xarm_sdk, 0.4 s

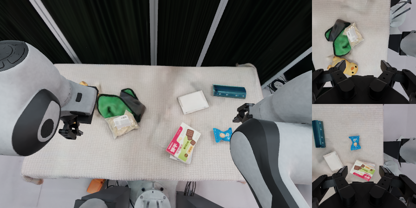R 331 -242 306, -1 0 -100, -100 -1 1, 78. L 335 257 314, 0 2 -100, -100 1 0, 85. Camera 193 16 851, 37 2 -93, 8 -100 1
right.set_servo_cartesian([330.6, -242.3, 305.9, 179.7, -0.1, -89.3])
right.set_gripper_position(779)
left.set_servo_cartesian([334.5, 257.0, 313.9, -180.0, 1.2, -90.5])
left.set_gripper_position(850)

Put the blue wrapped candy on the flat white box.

right.set_servo_cartesian([369.8, -285.7, 178.4, 179.8, 0.0, -91.0])
right.set_gripper_position(780)
